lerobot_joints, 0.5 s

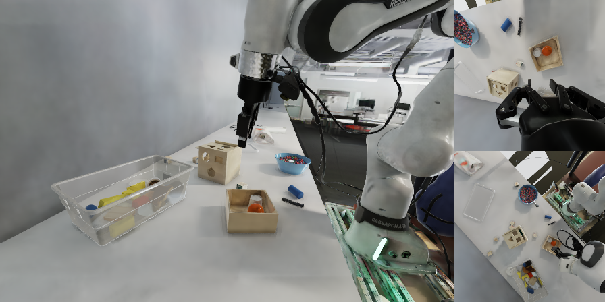R joints 0 -26 22 -136 -9 114 26, 415 117 242, 13 -27 -95, 4 96 -27, 53. Camera 328 621 358, 25 -93 -29, -96 -28 6
{"j1.pos": -0.3, "j2.pos": -26.4, "j3.pos": 22.5, "j4.pos": -136.1, "j5.pos": -9.1, "j6.pos": 113.6, "j7.pos": 26.2, "grip.pos": 61}

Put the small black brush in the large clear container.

{"j1.pos": -0.1, "j2.pos": -29.7, "j3.pos": 15.6, "j4.pos": -144.9, "j5.pos": -2.3, "j6.pos": 114.0, "j7.pos": 21.8, "grip.pos": 54}
